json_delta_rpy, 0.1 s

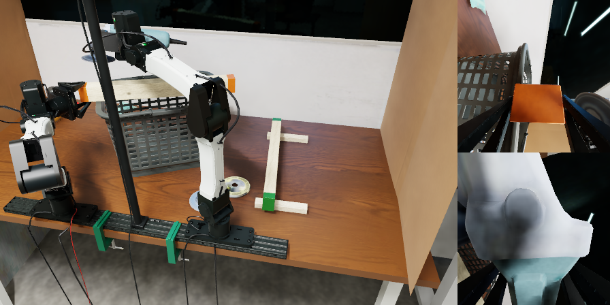R 321 114 487, 87 49 -8, 13 -7 99, 62. L 271 261 305, 92 -38 -1, 2 2 100, 66. Camera -777 -413 853, 81 14 -56, 18 -98 1

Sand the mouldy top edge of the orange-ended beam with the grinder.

{"right": {"position": {"x": 0.7, "y": -4.9, "z": 9.6}, "rotation": {"roll": 5.1, "pitch": 4.7, "yaw": 0.9}, "grip": 0.21}, "left": {"position": {"x": 0.4, "y": 5.2, "z": 0.6}, "rotation": {"roll": -0.2, "pitch": 0.0, "yaw": 1.3}, "grip": 0.87}}
